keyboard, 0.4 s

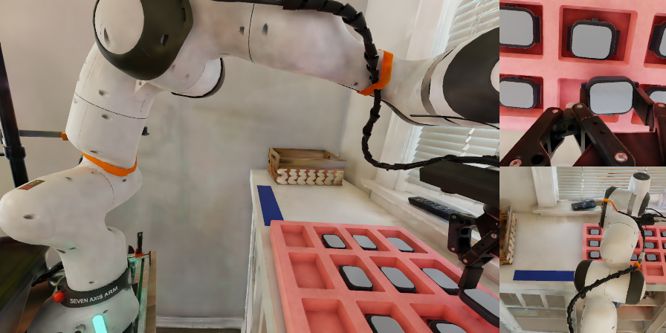R 337 216 207, 0 100 -1, -9 1 100, 52. Camera 286, 2 26 97, 100 -7 0

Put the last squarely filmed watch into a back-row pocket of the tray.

> d4 f7 s13 e2 x40
